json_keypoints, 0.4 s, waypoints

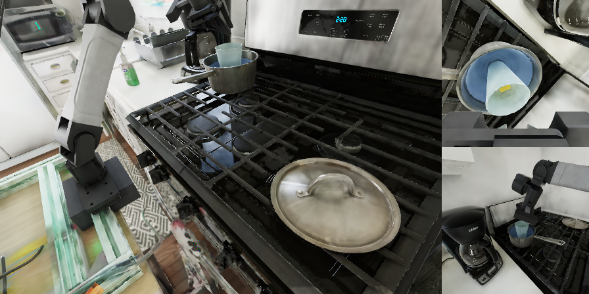R 527 86 226, 43 -1 -90, 75 57 35, 33. Camera 54 -497 352, 43 66 -62, 78 -62 -12
{"arm": {"points": [475.7, 87.2, 335.0, 507.2, 70.9, 217.3, 546.8, 101.1, 235.7]}}

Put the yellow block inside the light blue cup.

{"arm": {"points": [455.9, 74.1, 371.8, 496.9, 67.0, 256.2, 535.9, 92.7, 280.5]}}
